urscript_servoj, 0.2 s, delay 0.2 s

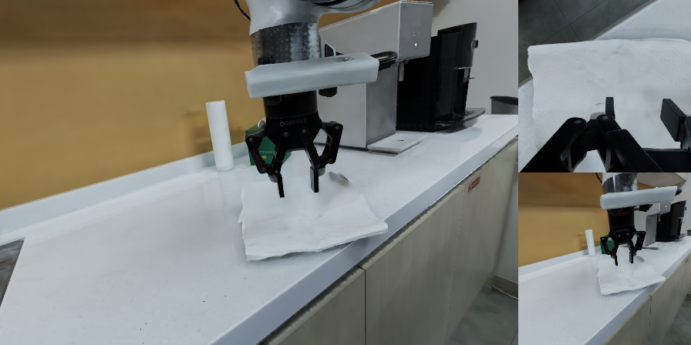R joints 0 10 17 -128 -4 139 51, 517 159 86, 0 0 -100, 53 85 0, 46. Camera 241 403 242, 80 -51 -32, -57 -81 -14
servoj([0.0039, 0.1754, 0.2935, -2.2426, -0.0738, 2.4215, 0.8943])
rq_move(114)

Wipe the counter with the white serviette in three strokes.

servoj([0.0021, 0.2419, 0.2798, -2.2352, -0.1055, 2.4783, 0.9028])
rq_move(115)
